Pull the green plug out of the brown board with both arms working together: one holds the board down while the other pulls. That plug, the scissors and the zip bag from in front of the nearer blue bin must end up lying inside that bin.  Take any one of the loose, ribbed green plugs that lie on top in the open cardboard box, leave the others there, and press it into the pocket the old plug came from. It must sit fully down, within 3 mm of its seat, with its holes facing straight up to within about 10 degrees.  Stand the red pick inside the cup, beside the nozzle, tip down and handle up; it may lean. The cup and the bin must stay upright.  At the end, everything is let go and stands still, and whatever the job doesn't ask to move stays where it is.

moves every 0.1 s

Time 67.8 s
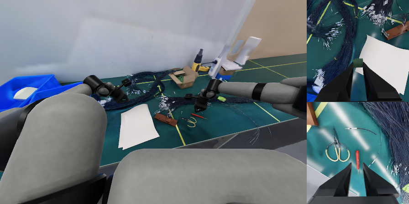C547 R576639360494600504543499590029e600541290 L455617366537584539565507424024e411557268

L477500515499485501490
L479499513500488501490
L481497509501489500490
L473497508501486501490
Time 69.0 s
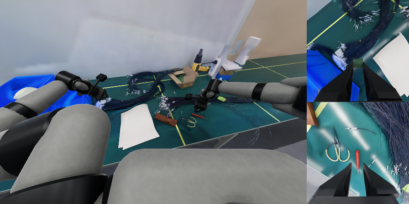C547 R576639360494600504543499590029e600541290 L419610367514584553591510460024e407553260

L478503486498495502490
L475500485499494500490
L465499484499493502490
L477506485497495502490e497496490
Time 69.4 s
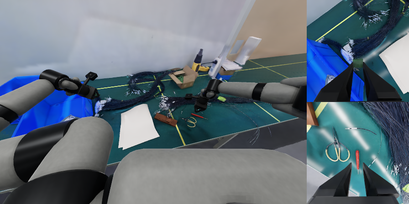C547 R576639360494600504543499590029e600541290 L409606364508583556594513467024e405550255

L478512482496495500490
L472507482497493500490
L466503482498492500490
L479506486498495500490
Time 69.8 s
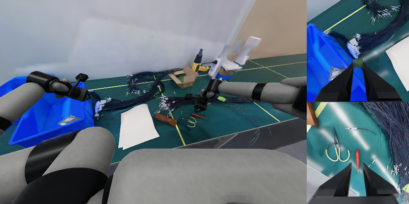C547 R576639360494600504543499590029e600541290 L398605359503583556596513476024e406555250

L478507485496495500490
L472506483495493500490
L464503482496491501490
L478504487497494500490
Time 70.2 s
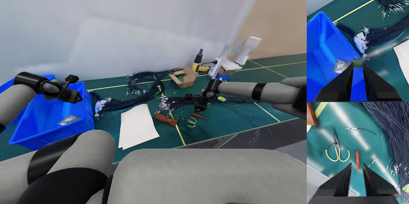C547 R576639360494600504543499590029e600541290 L387606354497585553598513484024e406557248

L479508485495494500490
L473508483493493500490
L465508480492491501490
L478505487494495501490
